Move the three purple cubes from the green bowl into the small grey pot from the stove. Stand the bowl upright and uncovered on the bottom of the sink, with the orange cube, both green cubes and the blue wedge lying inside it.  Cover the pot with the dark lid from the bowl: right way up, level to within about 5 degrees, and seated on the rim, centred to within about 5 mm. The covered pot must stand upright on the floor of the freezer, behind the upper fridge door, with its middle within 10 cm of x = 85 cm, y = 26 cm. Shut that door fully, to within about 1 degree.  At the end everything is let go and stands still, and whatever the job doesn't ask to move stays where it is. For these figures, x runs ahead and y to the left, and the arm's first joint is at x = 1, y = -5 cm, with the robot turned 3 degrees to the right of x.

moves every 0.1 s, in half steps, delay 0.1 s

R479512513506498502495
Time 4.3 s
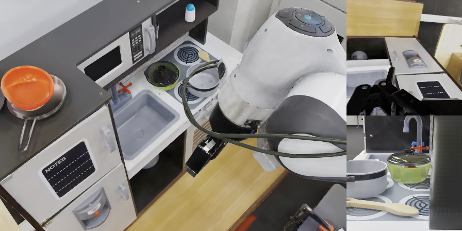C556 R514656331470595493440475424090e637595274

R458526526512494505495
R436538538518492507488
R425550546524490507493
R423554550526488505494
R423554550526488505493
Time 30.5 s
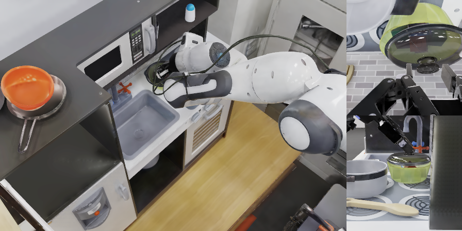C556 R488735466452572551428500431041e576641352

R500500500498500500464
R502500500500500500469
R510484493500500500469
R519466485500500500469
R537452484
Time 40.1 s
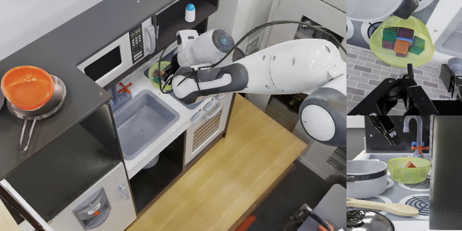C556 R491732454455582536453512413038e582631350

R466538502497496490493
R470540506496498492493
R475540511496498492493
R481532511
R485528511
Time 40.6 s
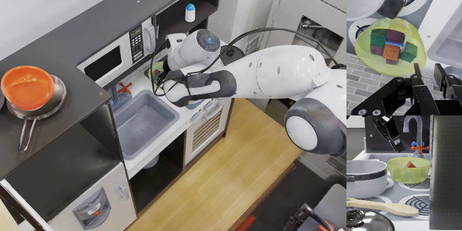C556 R486738453460586532455512411026e577636349

R489526511
R493526510
R494522508
R494520508
R494520508
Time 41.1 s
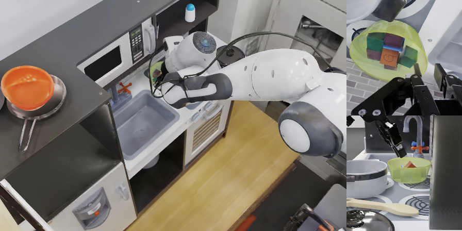C556 R485742454461586531456512411026e575639350

R494522508
R494520506
R494516506
R494510506
R494506506
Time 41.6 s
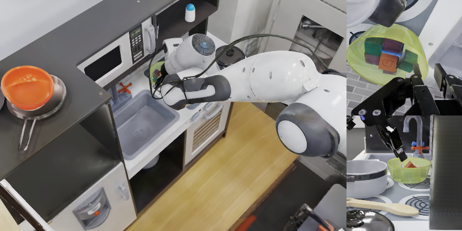C556 R485744454461587531456512411026e575641351

R496504504
R496504504
R496504504
R496504504
R498502502
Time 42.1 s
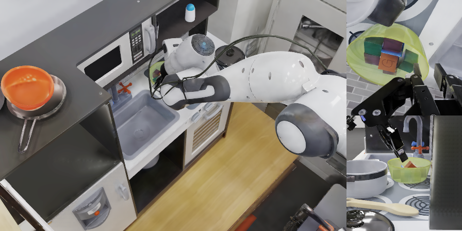C556 R484745454461587531456512411026e575642351

hold
hold
hold
hold
hold
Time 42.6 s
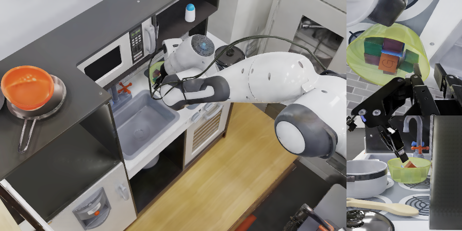C556 R484745455460586532456512411026e574642351

hold
hold
hold
R500500498500500500474
R500500498500500500474
R500500498500500500477
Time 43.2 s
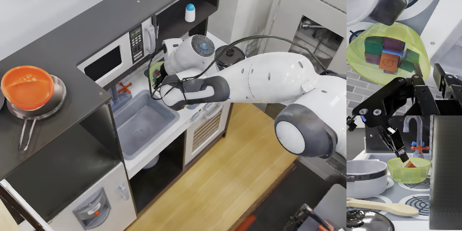C556 R484745455460586532456512411018e574642351

R500500498500500500487
hold
hold
R505486488
R509470478
R504464462
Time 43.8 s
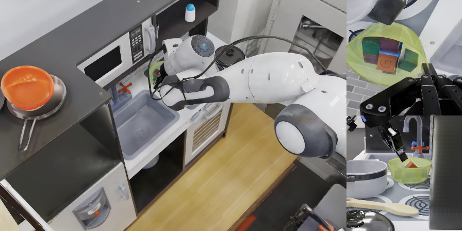C556 R484745455460586532456513411003e574642351

R501460448498502500497
R490462425498504500497
R483466407498508500497
R489474417498508498497
R491478415498510498497
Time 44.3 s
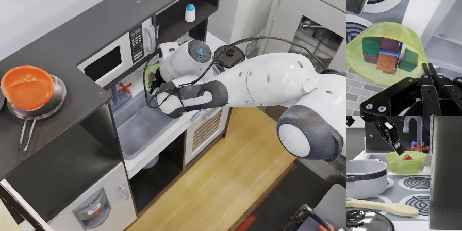C556 R479741446459585533456513411003e573637347

R491478417498512498497
R498480432498512498497
R492480427498512498497
R484482425498512498497
R490482435498510498497
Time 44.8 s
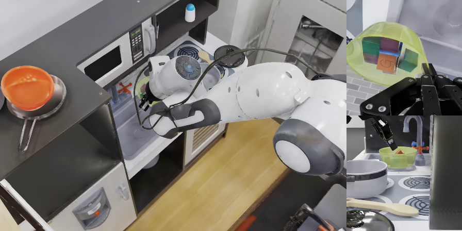C556 R473741432461586534452512413003e568632339

R482484431498510498497
R478486429498510500497
R485486443500510500497
R485492445500510500497
R487498449500510500497
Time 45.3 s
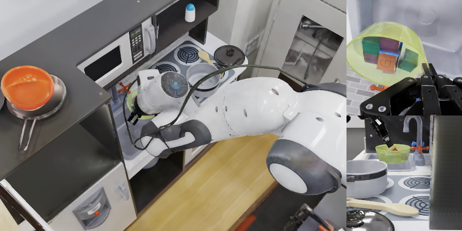C556 R466741419462586535450512414003e562630330

R492514459498510500497
R494530468498510500497
R501552486500508500497
R504570502500508500497
R505582512502508500497
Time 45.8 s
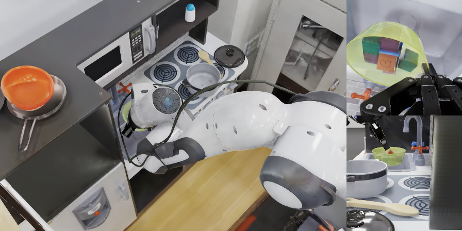C556 R463748411464586535447512416003e558633326

R503584518502508500497
R497566518502506502497
R491548518502506502497
R489530515502506504497
R489516513500506504497
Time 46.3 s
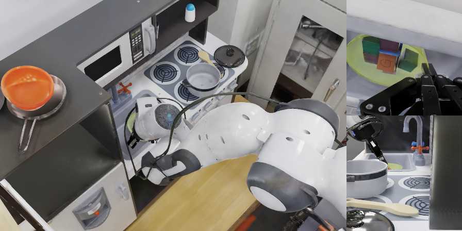C556 R465761411465587536446513417003e554640328

R489506513
R493504512
R495504510
R495504510
R495504510498504502520
